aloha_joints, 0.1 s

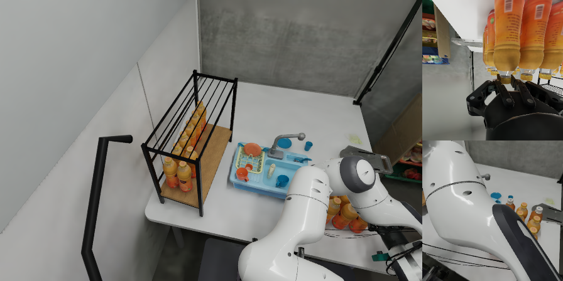R joints -14 78 -61 -123 141 54 -142, 374 -449 202, 97 15 -18, -16 99 -2, 32. Camera -149 173 1152, 65 9 -76, 13 -99 0
[-0.247, 1.363, -1.067, -2.143, 2.464, 0.944, -2.470, 0.36]

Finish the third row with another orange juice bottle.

[-0.267, 1.368, -1.036, -2.131, 2.487, 0.960, -2.464, 0.00]
